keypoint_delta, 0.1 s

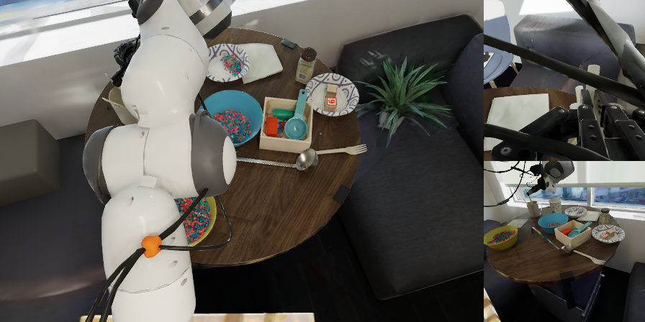R -306 692 570, -79 42 -45, -49 3 87, 10. Camera 861, 0 89 45, 100 0 0

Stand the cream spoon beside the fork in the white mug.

R497524510495501509504500493
